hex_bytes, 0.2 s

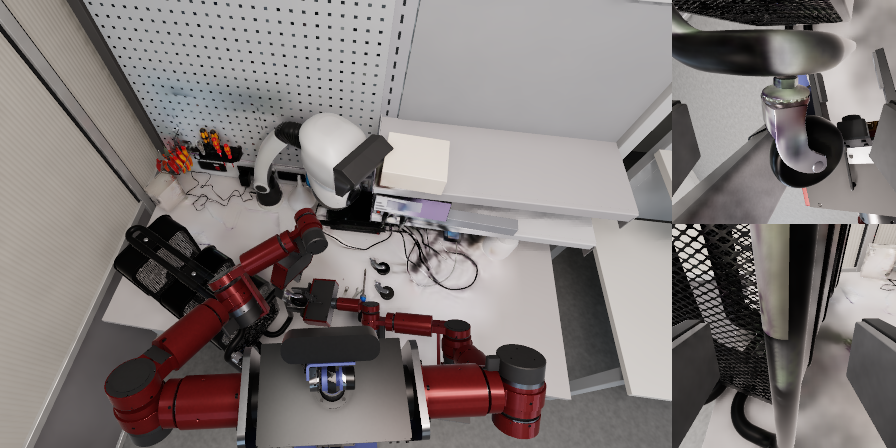R -144 1252 436, -93 30 19, 20 0 98, 58. L -146 1099 428, -25 91 -33, 51 41 76, 78. Camera 1496, 0 86 51, 100 0 0

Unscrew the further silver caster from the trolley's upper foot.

80C8058348128237ED46C7FC80481580E807807013
